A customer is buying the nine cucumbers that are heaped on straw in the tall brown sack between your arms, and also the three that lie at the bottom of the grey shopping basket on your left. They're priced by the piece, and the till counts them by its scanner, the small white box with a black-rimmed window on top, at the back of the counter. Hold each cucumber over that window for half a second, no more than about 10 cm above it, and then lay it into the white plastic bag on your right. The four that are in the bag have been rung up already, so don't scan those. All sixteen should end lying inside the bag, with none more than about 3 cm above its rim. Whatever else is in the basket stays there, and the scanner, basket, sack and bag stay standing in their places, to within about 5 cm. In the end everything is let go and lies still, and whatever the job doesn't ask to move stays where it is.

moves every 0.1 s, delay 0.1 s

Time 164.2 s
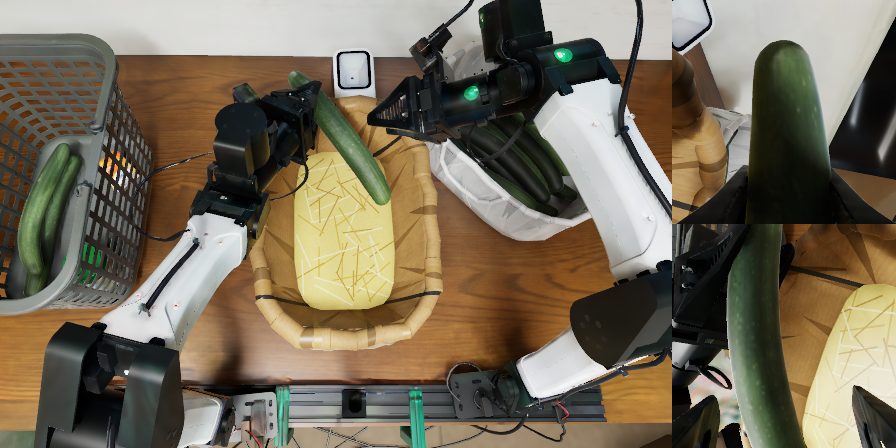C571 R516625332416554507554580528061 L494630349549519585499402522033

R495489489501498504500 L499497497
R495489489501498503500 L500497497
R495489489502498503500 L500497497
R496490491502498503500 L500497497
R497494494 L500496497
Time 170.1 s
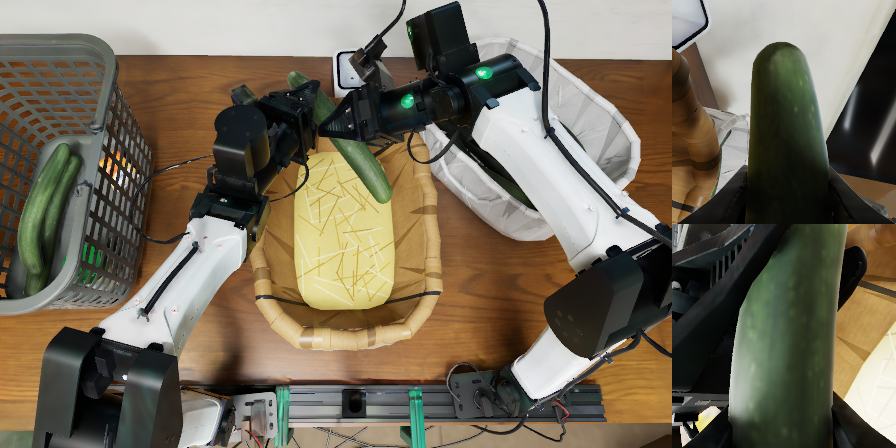C571 R497630331414552501549580534034 L494629349548517586496402522033

L500502499
L500502499
L500502499
L500501500500500500540
L500500500500500500540
R500499498 L500501500500500500535
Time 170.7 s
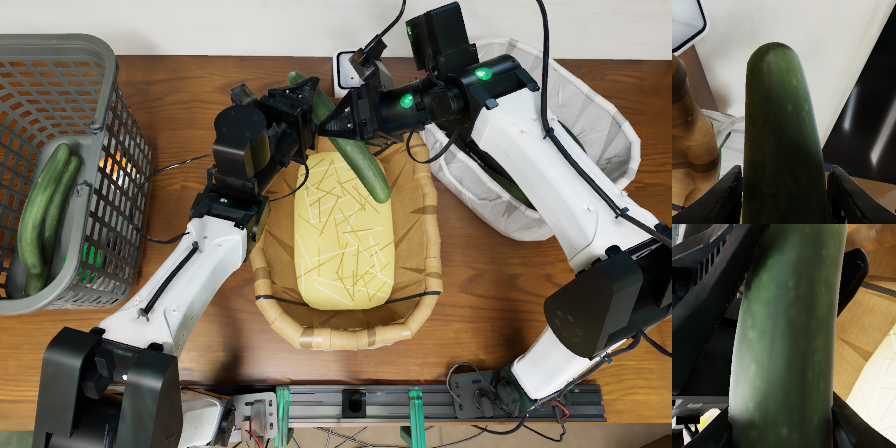C571 R497630332414551501550582529034 L494628349548516586497402520069

R500498498504498500490 L500502500499500500507
R501498499505497500490 L496501492
R501498499505497500490 L491501485
R502497505508497497490 L480499468498500502500
R503497510510497495490 L471504454496501503500
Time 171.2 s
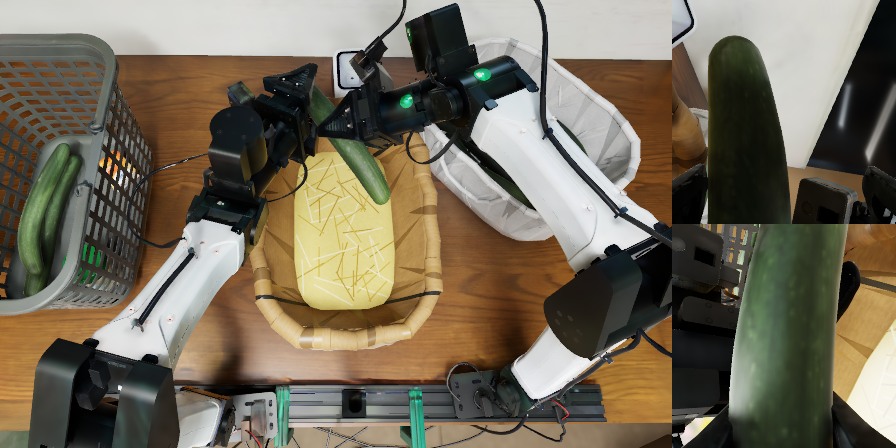C571 R497630331414552501550582529034 L493625346548514587496402518076

R506496525519496490490 L453505452494504512500
R507499539526495485490 L442503456493507520500
R511507549530494480490 L438501462494511529495
R514512554533494476490 L442493468497516533495
R517513556536493475490 L445481473501521536495
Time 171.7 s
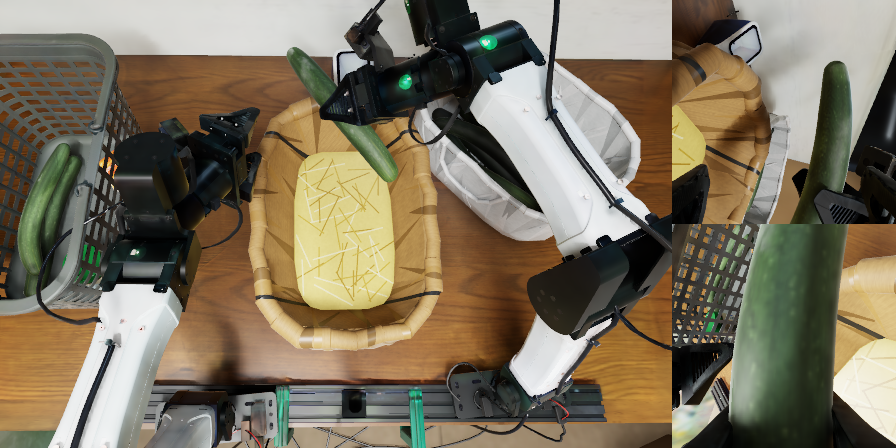C571 R498626341423563511558561554034 L467626327543541580519409536072

R518511556537493474490 L445478474503523538500
R520511554537494473490 L443480477503524539495
R520511553536495472490 L440488480502524540500
R520511553535495471490 L435493484501524540495
R518510554536495471490 L432495486500524541500
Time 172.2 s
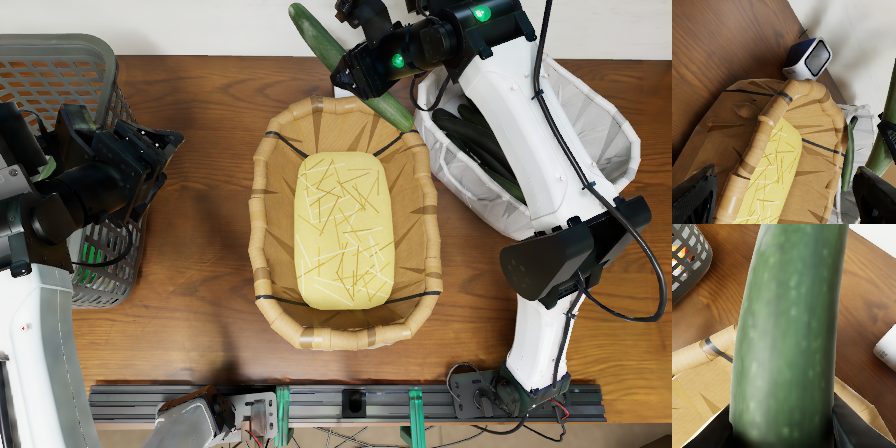C571 R503626357439572534562517577034 L444618315536564568559428536065

R518510554536495471490 L427499490499523542500
R519510552534495471490 L423504491496521543500
R520520551531495469490 L420510494494519542494
R520528552530496468490 L419514495491518541494
R520541554526497469490 L421517495489516539495
